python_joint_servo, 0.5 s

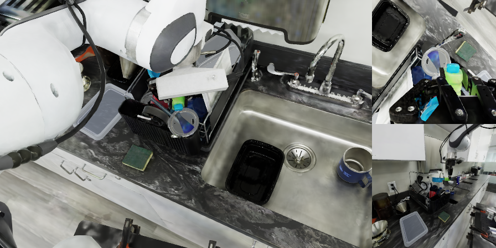R joints -38 -15 32 -131 18 112 -44, 456 7 443, -6 17 -98, -46 87 18, 34. Camera 50 -221 1046, 48 26 -83, 27 -95 -14
arm.servo_j([-0.670, -0.266, 0.564, -2.288, 0.320, 1.961, -0.771])
arm.gripper.move(0.034)

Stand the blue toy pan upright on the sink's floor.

arm.servo_j([-0.769, -0.284, 0.352, -2.321, 0.217, 1.970, -1.083])
arm.gripper.move(0.000)
